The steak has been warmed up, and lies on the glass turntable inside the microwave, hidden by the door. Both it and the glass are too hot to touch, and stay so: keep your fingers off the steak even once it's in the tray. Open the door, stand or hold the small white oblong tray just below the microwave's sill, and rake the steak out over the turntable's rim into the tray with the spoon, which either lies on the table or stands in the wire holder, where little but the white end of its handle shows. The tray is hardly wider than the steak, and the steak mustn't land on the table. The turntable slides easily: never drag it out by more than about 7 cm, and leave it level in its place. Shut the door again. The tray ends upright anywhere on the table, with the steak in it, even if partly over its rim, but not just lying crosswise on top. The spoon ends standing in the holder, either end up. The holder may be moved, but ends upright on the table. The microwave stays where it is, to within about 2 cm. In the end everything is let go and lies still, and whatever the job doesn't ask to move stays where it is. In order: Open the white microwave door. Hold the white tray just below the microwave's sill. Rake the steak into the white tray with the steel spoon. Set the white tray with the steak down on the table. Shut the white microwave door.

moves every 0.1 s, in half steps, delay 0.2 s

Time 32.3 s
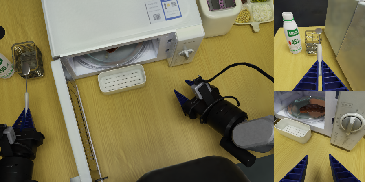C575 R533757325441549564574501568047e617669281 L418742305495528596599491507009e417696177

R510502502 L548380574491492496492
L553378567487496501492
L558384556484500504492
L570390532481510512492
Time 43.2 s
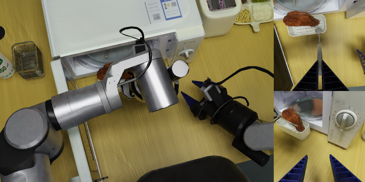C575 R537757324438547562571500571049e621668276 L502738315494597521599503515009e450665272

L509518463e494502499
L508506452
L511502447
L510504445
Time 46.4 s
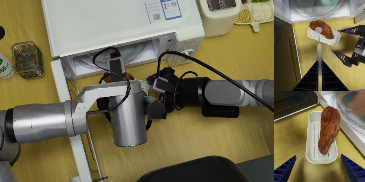C575 R502770322423562515519501598098e599676291 L487728307491593536598503518009e432655267

R473526510 Le502486500
R486514507502500500461 L497496512499512506492
R497504503502500500461 L498500516497522512492
R503502503500500500474 L503500530496540517492
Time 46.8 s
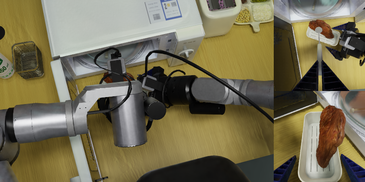C575 R495775324422562514519501598091e592683291 L488728307491593535599504515009e432654267

R501500502500500500489 L505500538492558525492
R521500499500500498489 L503498546491560527492
R538500495500500498489 L505500547491562527492
R571502489 L504506542492554523492
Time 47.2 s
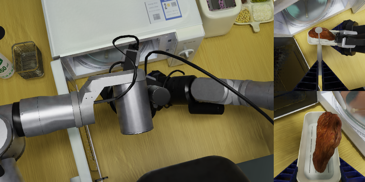C575 R495776324422561514518500598070e593684290 L488729313489593534596519481009e437652269

R591500482 L503510536493546521492e531508510
R580500487 L504522526496530516492e523518508
R554500489 L506534518498518508492
R526500494 L504544509497508503492
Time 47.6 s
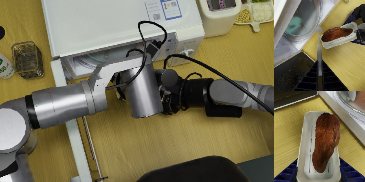C575 R510776322423562514518500598070e603683285 L489730321486593534578531445009e443652271

R511500499 L501548504
L501532486
L500514469
L499502465
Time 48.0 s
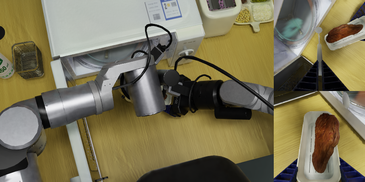C575 R515776321423562514518500598070e608683282 L490738322486593534574533441009e445656272

L495502464
L496502466
L498502468
L495488486e486500497
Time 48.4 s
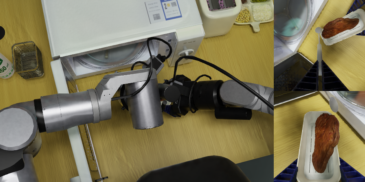C575 R515776320423562514518500598070e608683282 L490739315486593534574532441009e443657271

L491474502e486494497
L489462503504488493492
L487458495503474488492
L488456489504462483492
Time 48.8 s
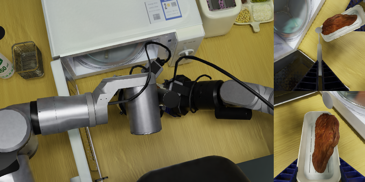C575 R515776320423562514518500598070e608683282 L488736313486593533575532442009e440656270

L492458484507454479492
L492470484506464483492
L495482488503478488492
L498492493500488494492
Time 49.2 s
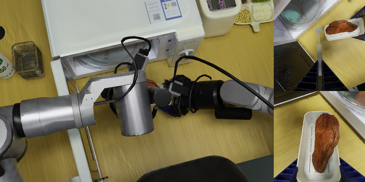C575 R515776320423562514518500598070e608683282 L486728310488593534591524467009e435654269

hold
hold
hold
hold
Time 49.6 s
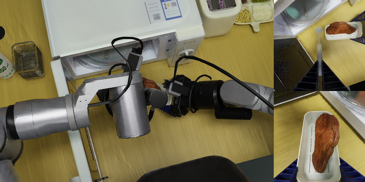C575 R515776320423562514518500598070e608683282 L486726309489594533594520473009e433653268

hold
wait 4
L498486500503490497492
L497470497504480493492
R514494495 L495442495506464483492
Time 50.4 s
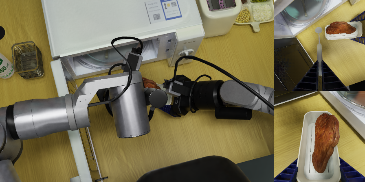C575 R515776320423562514518500598070e608683282 L485726309489594533595520476009e433653267

R528490488 L493422494508450477492
R548482491 L483408494510450478492e470444478
R559474494 L478404490511458482492e468436471
R581474504501506502490 L463396493511472488492
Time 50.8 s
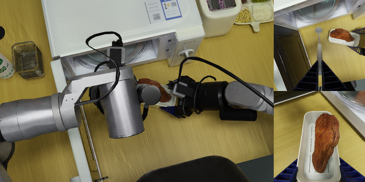C575 R519775319423562514518500598070e612682279 L483714307491594534600508506009e429648265

R592478504500510502490 L453396488508486494492
R605492501500520500490 L432406493507494498492
R610500499500528500490 L419416496e447448433
R595508493498526500490 L396442503e441462423
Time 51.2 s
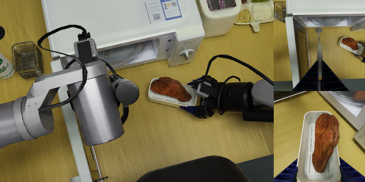C575 R537770319423562518523500597070e622678270 L474693305491592537597499524009e421636257

R577508497500522500490 L383460514
R549512500502514500490 L372486516
R537522499500508500490 L370496519
R520520501 L379512523
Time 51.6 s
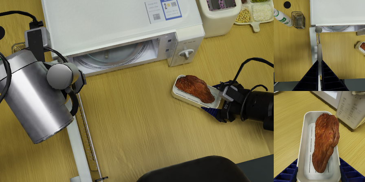C575 R555772318428562531539500592070e629676259 L453682306491592539597499523009e410630243

R516520502 L390522528498494500492
R506510501500500500535 L412548532494494499492
R501502502500500500535 L425568537493492496492
R500500500500500500525 L446594544489492495492
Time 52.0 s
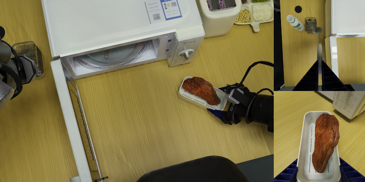C575 R559776318428562532541500591074e629679256 L429684312491592538597499524009e403634234

R500500500500500500506 L461608548486490497492
R514488495 L471616549486490497492
R528476488 L471612549486490497492
R546462481 L479586534488492497492
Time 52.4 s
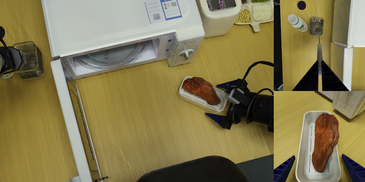C575 R560775318428562532541500591103e630678255 L419703322491595531595499530009e405641241

R556452475 L486560523492494498492e523542533
R561448472 L491528512e511526515
R559448471 L500512500
R549456475
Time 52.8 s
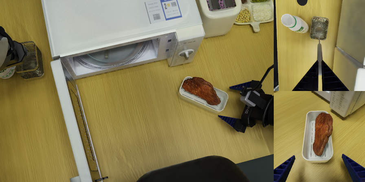C575 R570767314428562532541500591103e634670250 L415718328491596525594500535009e410649249

R540466481e511468472
R519484490e505488481
R506496500
hold
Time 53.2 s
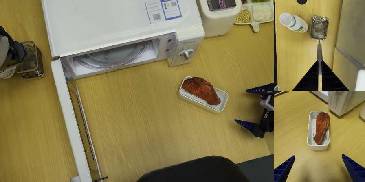C575 R579759310428562532541500591103e637661245 L415718329492597525594499535009e410650250

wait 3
L499522504498504500492
L496544509496506501492
L495570513493506502492
L494582517493508502492
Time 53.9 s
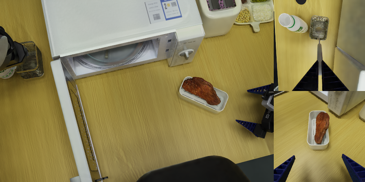C575 R579759309428562532541500591103e637661244 L414721329492597524594499533009e411652251

L492586515496504501492
L492584515
L493574511
L496564509
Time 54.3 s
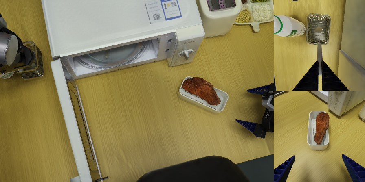C575 R579759310428562532541500591103e637661244 L413737333492597521596501529009e416659256

L495544505
L500532502
L500514500500500500528
L502508499498502500528
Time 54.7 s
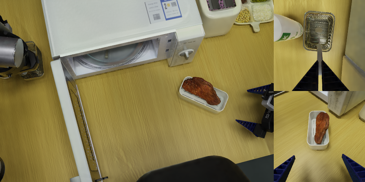C575 R579759310428562532541500591103e637661244 L412748334492597521596501529009e420665258

L500502500500502502522
L502500500500500500505
hold
hold
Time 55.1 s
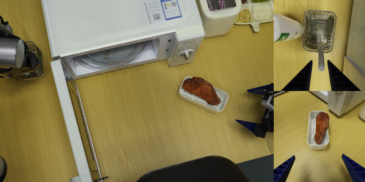C575 R579759310428562532541500591103e637661244 L412749334492598521596502529035e421666259

hold
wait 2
L503480497
L504460493
L510438486504504501500
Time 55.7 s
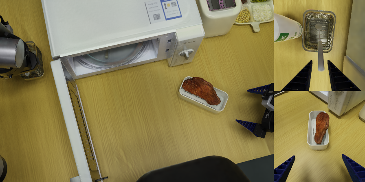C575 R579759310428562532541500591103e637661244 L412749334492598520596501529035e420665258

L516430477504508499500
L526446461511520499493e438484435
L537466450517530498493e432494417
L549484428517540498487
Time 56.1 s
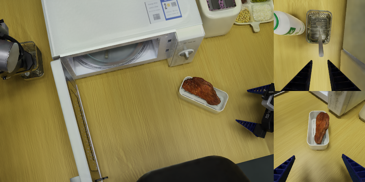C575 R579759310428562532541500591103e637661244 L414737330493597524597501525034e412659251

L554486425521544497491
L558486416523548498486
L561486406525552498490
L562486410524550496489
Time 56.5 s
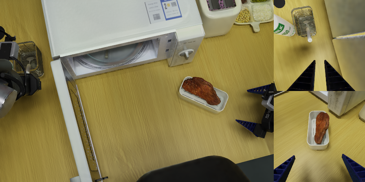C575 R579759310428562532541500591103e637661244 L423731317503592539600498498020e399655231

L556490415521544497493
L556496442515532498491
L557504461509522498500
L559510488504512499500
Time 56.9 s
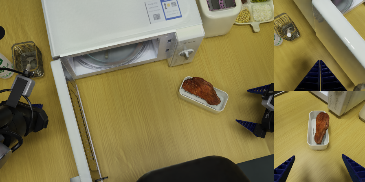C575 R579759310428562532541500591103e637661244 L434728301519584551594500465002e394646212

L559516504
L573510512500496498500e502566542
L581502512500490498500e508572549
L597500518501488496500
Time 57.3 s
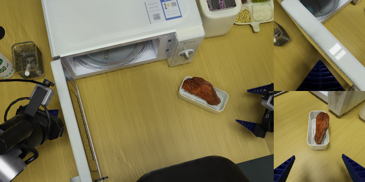C575 R579759310428562532541500591103e637661244 L445730299522582552591501459000e395650214

L601498525500488498500
L596496538500488498500
L589494549500486498500
L577496563502482499500
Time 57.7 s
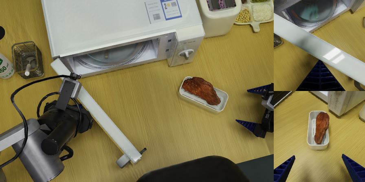C575 R579759310428562532541500591103e637661244 L462730304516583554595501470000e400665229

L571496569502480499500e581550590
L556496572500482500500e580538576
L546496573500482498500
L529496565502484499500
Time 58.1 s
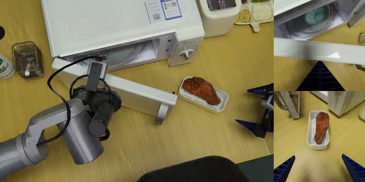C575 R579759310428562532541500591103e637661244 L477730316509582556598501483000e413675248

L520498550500488500500
L511500540498490501500
L509498537500492500500
L507498531502494500500
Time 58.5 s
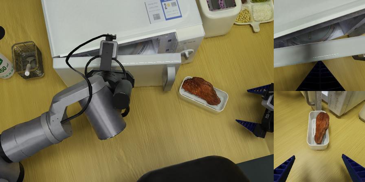C575 R579759310428562532541500591103e637661244 L482730328504582557600500493000e424678257

L505496530502494499500
L506494501
L511494472
L510526443508506500521
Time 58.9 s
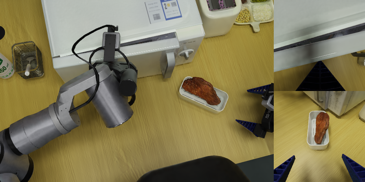C575 R579759310428562532541500591103e637661244 L483730333501582557600500498000e428678259

L504554433518510500521
L504580427519514499540
L505584431521516497529e463572410
L500572444517512498529e472560421
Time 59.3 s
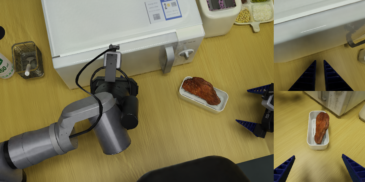C575 R579759310428562532541500591103e637661244 L484735324504576565600501494024e423683253

L502558451509508496516
L501526478505504497508
L501514488
hold
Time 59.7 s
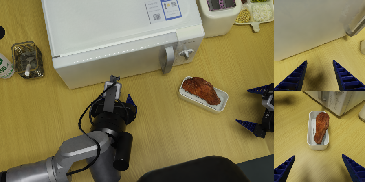C575 R579759310428562532541500591103e637661244 L484747315510567573599500486059e418693240

hold
hold
hold
hold
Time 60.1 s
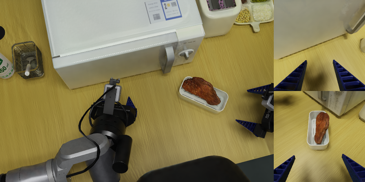C575 R579759310428562532541500591103e637661244 L485748314510567573599500486059e418693239

hold
hold
hold
hold
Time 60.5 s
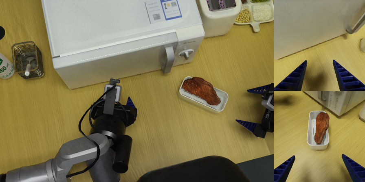C575 R579759310428562532541500591103e637661244 L485748314510567573599500486059e418693239

hold
hold
hold
hold
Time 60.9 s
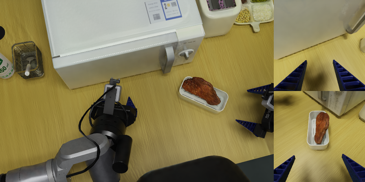C575 R579759310428562532541500591103e637661244 L485748314510567573599500486059e418693239

done
